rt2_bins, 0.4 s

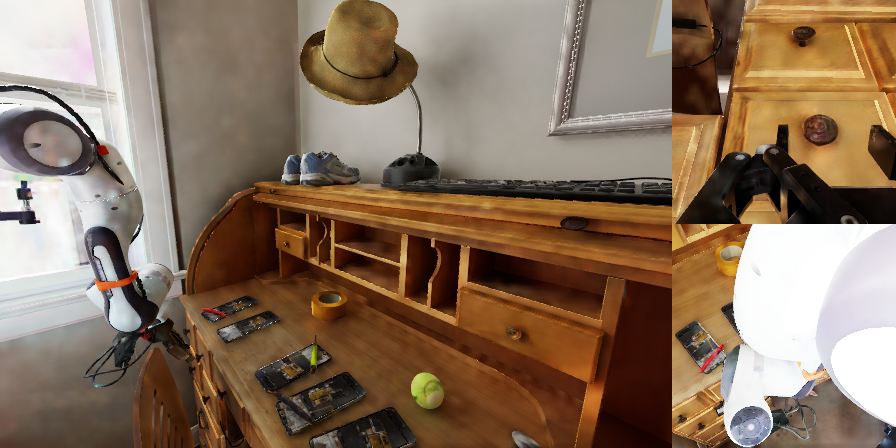R 551 182 86, 50 -11 -86, 22 98 0, 59. Camera 232 -642 638, 78 60 -19, 61 -79 0

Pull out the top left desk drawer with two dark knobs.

0 135 126 119 128 128 128 80
